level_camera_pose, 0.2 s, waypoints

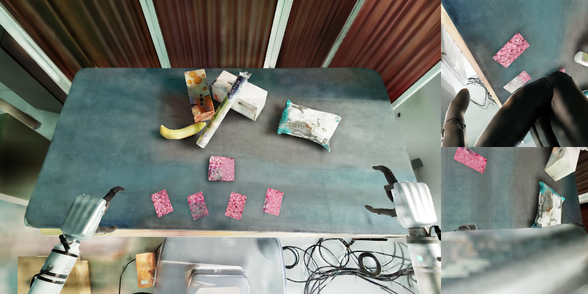R 404 646 169, -51 69 52, 10 -55 83, 99, tips -26 67 147, -29 154 143, -30 81 87, -46 85 74, -65 86 72. L -311 684 123, 44 85 28, 20 -41 89, 99, tips 8 67 148, 18 156 145, 23 83 92, 38 90 76, 56 92 67. Camera 854, -2 91 42, 100 2 0
R601662292449569552510445583099t500500500i500500500m500500500r500500500l500500500 L422671281544585528520459589099t500500500i500500500m500500500r500500500l500500500

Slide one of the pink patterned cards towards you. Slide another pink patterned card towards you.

R594665292453574547495444582080t500505498i499494501 L424674282539588527529460587083t500505498i501494501
